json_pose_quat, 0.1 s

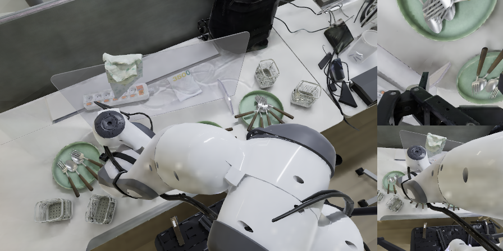R 489 289 202, 22 15 -96, -55 83 0, 89. Camera 138 173 1039, 34 -17 -92, -45 -89 0
{"arm": {"position": [0.489, 0.289, 0.202], "rotation": [0.130, -0.287, 0.948, 0.038], "gripper": 0.089}}

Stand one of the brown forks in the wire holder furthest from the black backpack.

{"arm": {"position": [0.503, 0.338, 0.189], "rotation": [0.139, -0.302, 0.942, 0.044]}}
